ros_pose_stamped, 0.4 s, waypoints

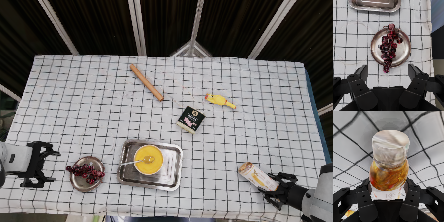R 280 -428 37, 36 45 -82, -79 62 0, 53. L 302 348 148, 0 -33 -94, -100 -2 1, 71. Camera 250 -26 858, 36 0 -93, 4 -100 2
right_pose: {position: {x: 0.2804, y: -0.4275, z: 0.0371}, orientation: {x: -0.418, y: 0.857, z: 0.131, w: 0.272}}
right_gripper: {position: 0.0534}
left_pose: {position: {x: 0.3016, y: 0.3478, z: 0.1485}, orientation: {x: 0.704, y: -0.690, z: 0.116, w: 0.121}}
left_gripper: {position: 0.0712}

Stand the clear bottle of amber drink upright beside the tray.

right_pose: {position: {x: 0.2958, y: -0.3798, z: 0.1146}, orientation: {x: -0.376, y: 0.921, z: 0.086, w: 0.055}}
right_gripper: {position: 0.0139}
left_pose: {position: {x: 0.3005, y: 0.3496, z: 0.1496}, orientation: {x: 0.704, y: -0.690, z: 0.113, w: 0.123}}
left_gripper: {position: 0.0713}
